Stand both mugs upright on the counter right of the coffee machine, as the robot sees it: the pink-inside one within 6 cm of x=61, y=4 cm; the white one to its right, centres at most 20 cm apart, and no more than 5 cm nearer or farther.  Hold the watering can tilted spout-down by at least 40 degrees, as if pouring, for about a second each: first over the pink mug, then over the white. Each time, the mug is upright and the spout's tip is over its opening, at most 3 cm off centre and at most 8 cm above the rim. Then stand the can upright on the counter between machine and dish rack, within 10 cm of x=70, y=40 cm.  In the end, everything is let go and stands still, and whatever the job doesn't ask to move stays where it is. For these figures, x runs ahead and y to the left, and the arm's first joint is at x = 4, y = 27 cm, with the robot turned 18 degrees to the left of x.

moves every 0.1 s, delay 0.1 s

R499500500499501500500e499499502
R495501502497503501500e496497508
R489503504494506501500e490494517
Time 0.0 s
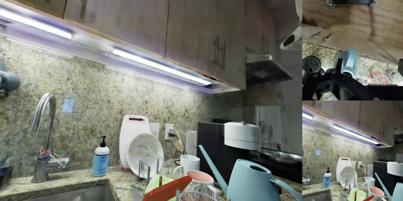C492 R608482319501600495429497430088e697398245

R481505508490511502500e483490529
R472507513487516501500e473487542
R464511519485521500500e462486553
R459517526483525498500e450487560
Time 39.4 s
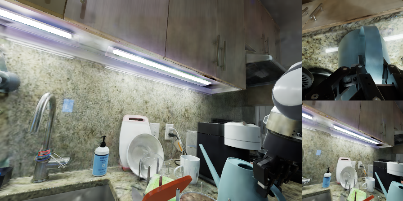C492 R585545345490595531404499473028e613451214

R507503499
R506503498
R504503497
R502502497
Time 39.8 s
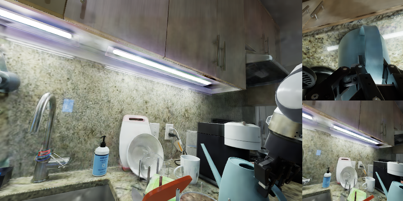C492 R586545346491594533403500474028e613453212

R501502497
R501502497
R501502497
R501502497498500500526
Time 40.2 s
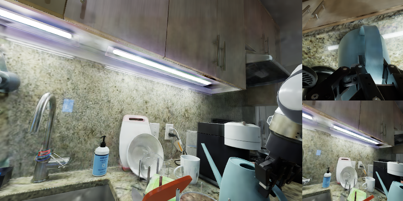C492 R587545346491594534403500474028e613454212

R501502497498500500526
R501502497498500500526
R498499500499500500519
R495496502500500501510
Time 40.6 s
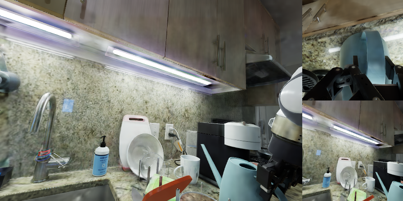C492 R588547345492594532403501475048e613454212

R495495502
R495495502
R495495502
R495496502
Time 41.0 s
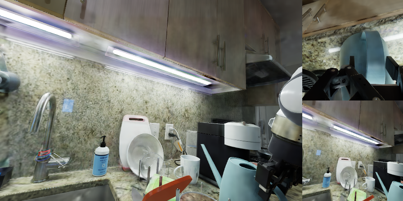C492 R587547345492594533403500475054e613454212

R497498501
hold
hold
hold
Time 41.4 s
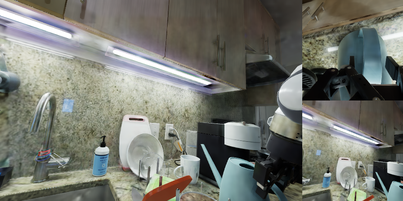C492 R587546345491594533403500475054e613454212

R501484498
R502469496
R500455498499502499500
R498450498498504499500
R494448508496510499500
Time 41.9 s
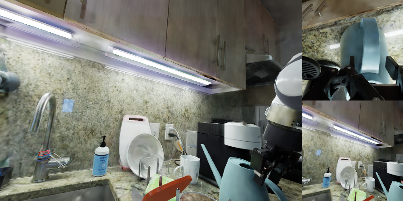C492 R587537347493594534403501476054e614452212

R488448519496514498500
R480453534495517498500
R475458547495519497500
R473472551494517498491
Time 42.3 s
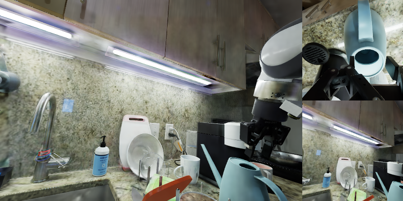C492 R583519354500595532400503492054e611449218

R472483550495515498491
R470491545495513498493
R468501539495511499500
R465509535495509499500
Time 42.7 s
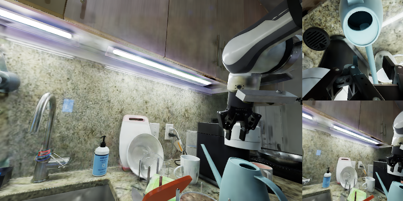C492 R578512371506595530400504508045e602449235

R464514534495508499500
R471514522496505499500
R472517522496504499500
R471520523496504499500
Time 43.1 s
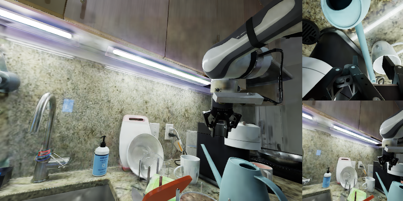C492 R571513382507596528401503516045e598450248

R468524526496505499500
R475522519496503498500
R476524522497503498500
R474527524497504497500
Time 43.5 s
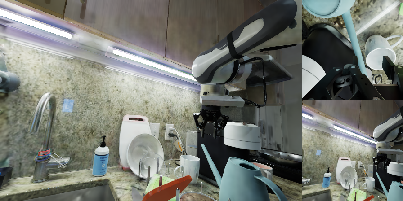C492 R565516391507596527402501520045e596452259

R470531527497504498500
R476529520497503497500
R477532522497503497500
R475533523497503498500
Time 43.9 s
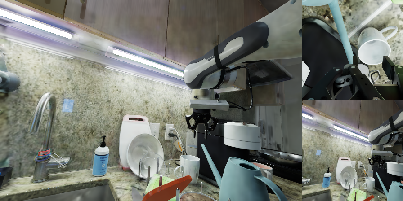C492 R560519400508596527403501524045e596455270

R470536526497504498500
R476533518496503498500
R477534517496502498500
R478533515496502499500
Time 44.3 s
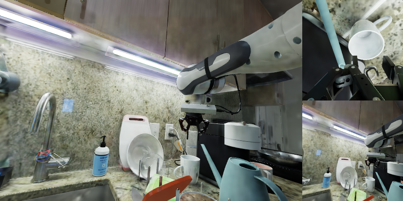C492 R555522410508596528404500528045e597459282

R477533512496502499500
R478533510496502499500
R482531504496501499500
R484530501496501499500
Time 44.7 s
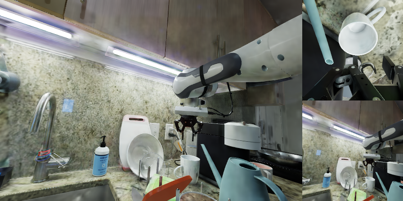C492 R551524416508596528405499531045e599462290

R485530498495500499500
R486530496495500499500
R487530496495500499500
R488530496495500499500
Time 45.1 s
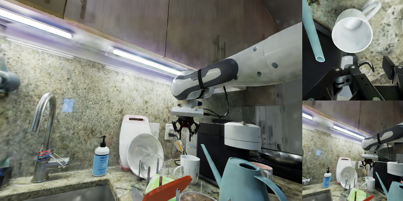C492 R549525419508595529405498532045e601463295

R488530496495501499500
R488531495495501499500
R489530492495500499500
R491530489495499498500
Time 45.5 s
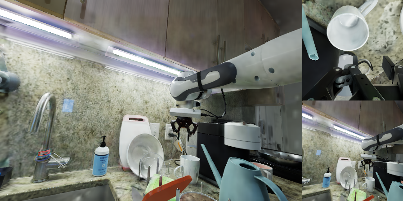C492 R547525422508595529406498534045e603465300

R492529487495499498500
R493529486494499498500e502506506
R494528485494499498500e502506505
R494527486494499499500
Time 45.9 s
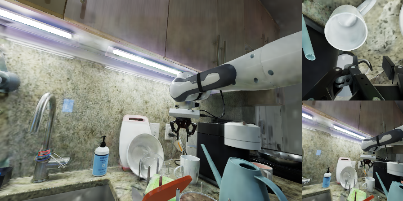C492 R547527422509595529406498534045e604465301

R495520488496499499500
R498511493
R500506496
R501503499
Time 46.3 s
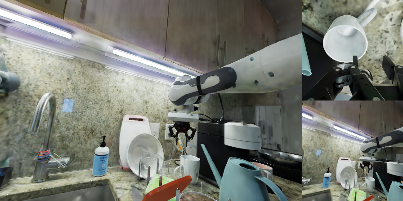C492 R545532419509597525405500533045e604467302

R502502500
R502501501
hold
hold
hold
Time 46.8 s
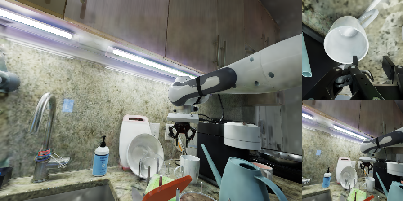C492 R546533419509596525405501533045e604467302

hold
R500515502
R501530504
R500532505
R499539508501501501500
R497542510
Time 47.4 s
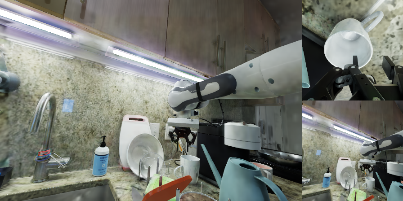C492 R547541419511596524406503533045e604470303

R496533509501500503500
R495530508501500503500
R494527507501499504500
R492518505501499504460
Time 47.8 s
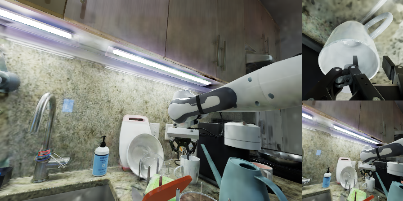C492 R548551420512596524406504534045e606475305

R492511504501499504460e504502505
R492504504501500504460e503499505
R493500503501500503469
R494496502500500503478
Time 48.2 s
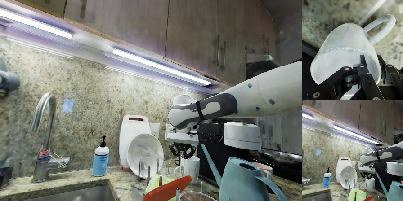C492 R548555421511596525406502533013e606477306

R495494502500500503487
R496495501500500502493
R497495501500500501493
R499495501500500501493
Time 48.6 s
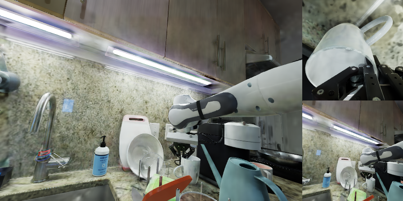C492 R546555421509597524406500534007e607477307

R499496501
R501497501
hold
hold
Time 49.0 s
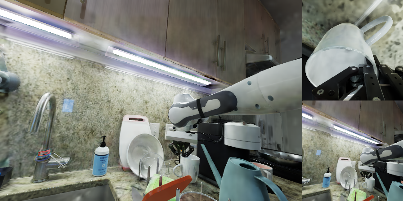C492 R546553422508597525406500534007e607476307

R498497501
R495492503
R494469504
R494448503
R497454500
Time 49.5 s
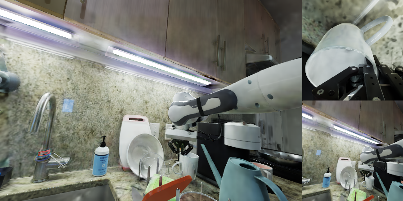C492 R544548423508596526406499533007e608474309

R499468498
R501487497
R503501496499500497493
R503507496499500497493
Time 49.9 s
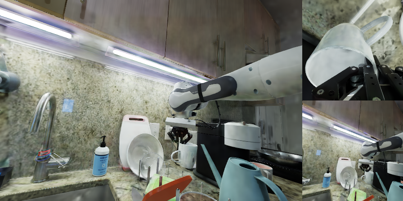C492 R543538424506597525406497533007e609470310

R503507496499500497493
R502506498
R501504500
R501502501
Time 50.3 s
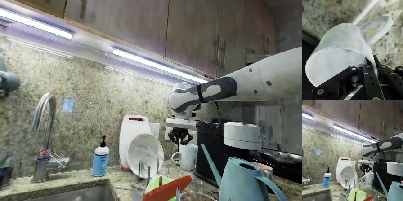C492 R544540422508597524406500533007e609471310

hold
hold
hold
hold
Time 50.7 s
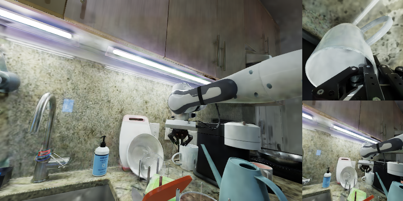C492 R544540423509596525406501533007e609472311

hold
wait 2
R493487490502499501493
R487474481504499501493
R486456468506498502493
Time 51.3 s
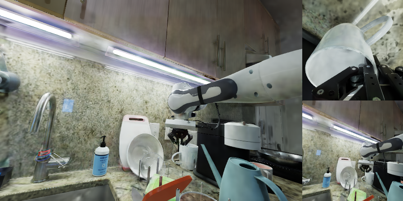C492 R543538422510596526406500533007e607470307

R487442457507497503493
R499432453506496503493
R512430453504496503493
R527431460501497502493
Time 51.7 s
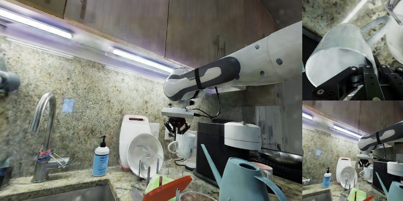C492 R537519412507593535405496531007e601461292

R536434467500497502493
R545437476498497500493
R548438479497497499493
R552441483495498499493
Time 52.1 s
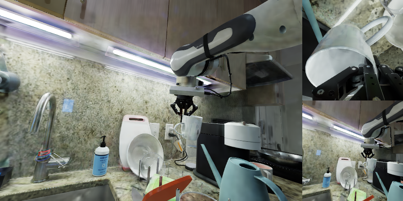C492 R545496407506592538405494530007e599449279

R553442486495497499493
R557447490495497499493
R560452493495497499493
R557464495495496499493
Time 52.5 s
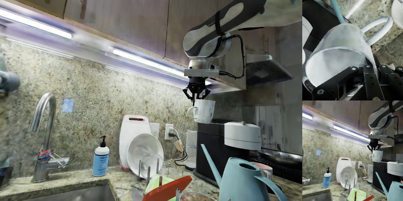C492 R560477407507593537405495531007e602439276

R552475496495496499493
R547483497495496499493
R534492494496496499493
R534495497496496499493
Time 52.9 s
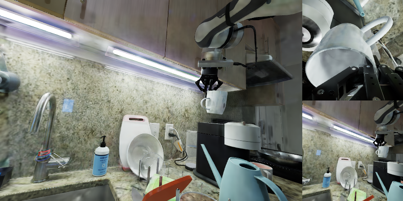C492 R575468409507594534405496531007e606433276

R537497500497496499493
R543496504497496498493
R535498502497496499493
R537501506497496499493
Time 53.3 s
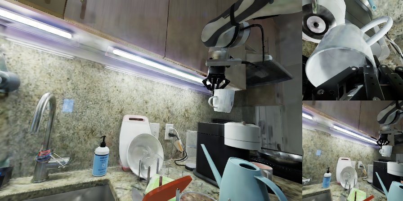C492 R584465411508594534405497531007e607431276

R538504508497496499493
R543505511497496499493
R535505509498496499493
R535508511498496500493
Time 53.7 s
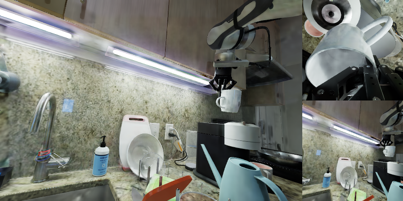C492 R597465416509594532405498532007e609429279

R535511513499496500493
R539514515499496500493
R530514512499495500493
R529518514498495500493
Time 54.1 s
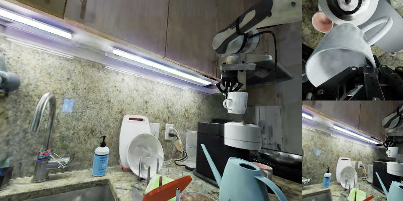C492 R609466420511594531405500533007e611429283

R528521515498495501493
R531525518498495501493
R524521514499495502493e508495511
R524524515499496502493
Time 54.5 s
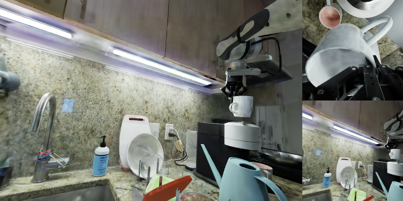C492 R619471425512595529405502533007e612429287

R523526515499496502493
R526531518499496502493
R521528515500496502493
R522531515500496501493
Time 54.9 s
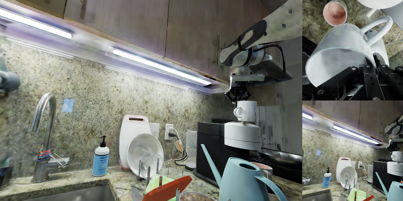C492 R627477430511595528406501533007e614430292

R522533515500496501493
R524537517500496501493
R519532514500497500493
R521534514500497500493
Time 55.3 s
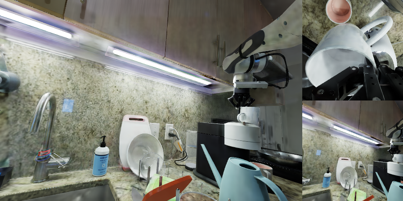C492 R634483433510596527406500533007e615431297

R522536515500497500493
R524541516500497500493
R520535513500497500493
R521536514501497499493
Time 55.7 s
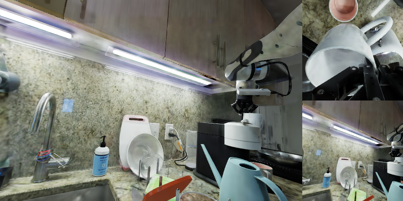C492 R641491437509596526406500534007e617434302

R521537514501497499493
R522541516501497499493
R518535512500497499493
R520537513500497499493
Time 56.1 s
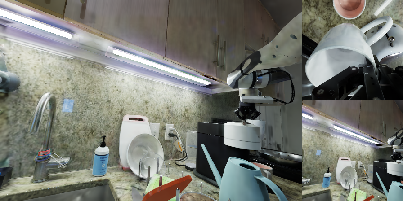C492 R649502442509596525406500535007e619437308

R520537515501497500493
R522540517501497500493
R518533514501497499493
R519535514501497499493
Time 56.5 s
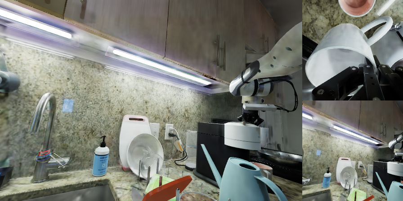C492 R656511445509597524406500535007e621441313

R519537515501497499493
R520541516501496499493
R517535514501496499493
R518537514501497499493
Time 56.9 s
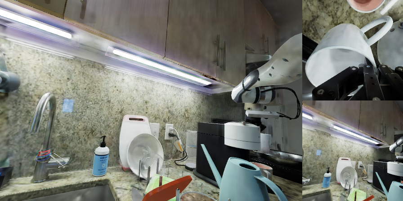C492 R662521448509597524406500535007e624445318

R519538515501497499493
R520542516501497499493
R516535513501497499493
R516538512501497499493
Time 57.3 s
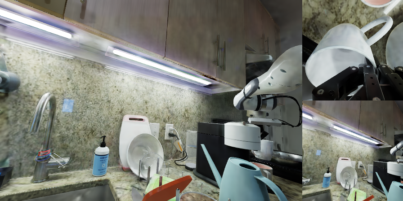C492 R668530452508597523407500536007e627450323

R514540511501497499493
R513541511502497499493
R510533509502497499493
R507531507502497499493
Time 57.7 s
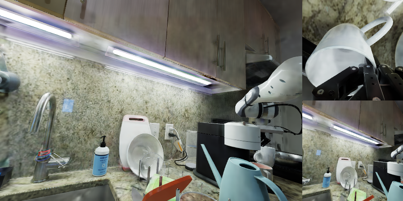C492 R673540454508597523407499536007e630455327

R504527505501497499493
R502525504501497499493
R501523503502497499493
R502521503502497499493
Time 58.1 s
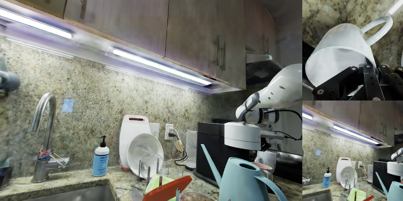C492 R674546455508597523407499536007e632459329

R501519502502497499493
R501517502502497499493
R501516501502497499493
R501516501502497499493
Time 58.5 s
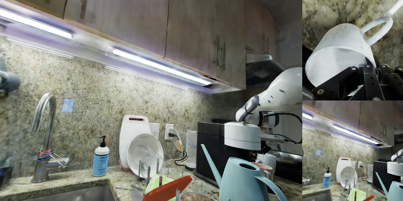C492 R674550455508597523407499536007e632461330

R501515501501497499493
R502512501501497499493
R502510501502497499493e498506500
R502508501502497499493e497504499
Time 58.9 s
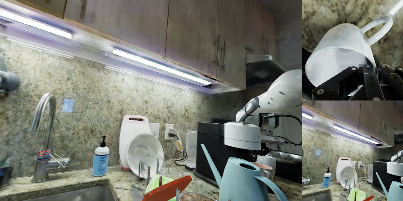C492 R674552456508597523407499536007e632462330

R502507500501497498493
R503505499501497498493
R503504499501498498493
R503503499501498498493
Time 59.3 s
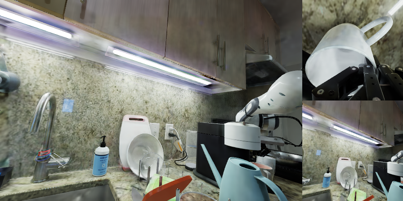C492 R674553456507597524406499534007e632463330

R503503499
R501502498
R500501498
R499500497
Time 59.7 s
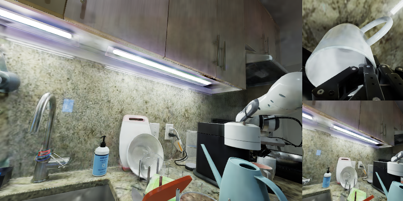C492 R674554456509597524406500533007e632464330

R499500497
R499500497
R498500498
R498499498
R498499499
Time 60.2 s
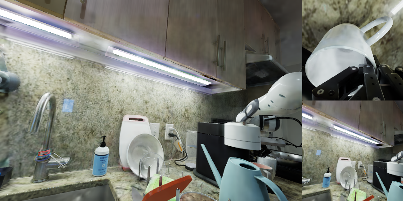C492 R675554456509597524406500533007e632464330

R498499499
R499498499
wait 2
R499498500
R499498500
hold
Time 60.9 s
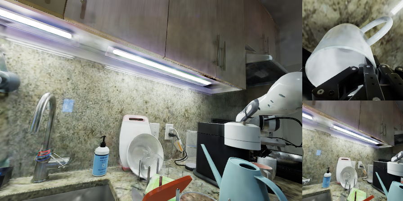C492 R674554456509597524406500533007e632464330

hold
hold
hold
hold
